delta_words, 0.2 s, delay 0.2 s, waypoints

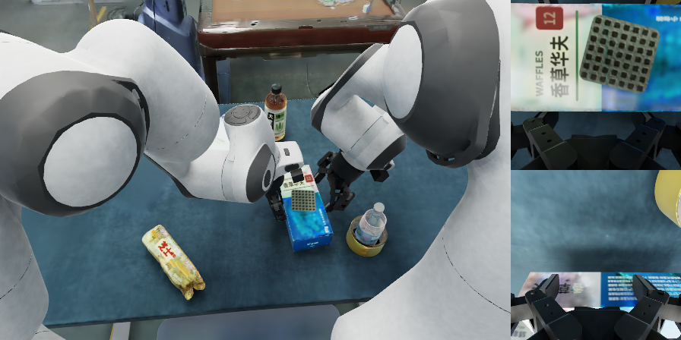R 160 727 493, -40 91 -6, 16 1 -99, 85. L 49 734 475, 24 97 4, 18 0 -98, 85. Camera 799, -1 78 62, 100 1 0

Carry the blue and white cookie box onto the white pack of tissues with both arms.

R left 12 up 15 near 3 tipnear 1 tipleft 1 close 1 L right 12 up 18 tipaway 0
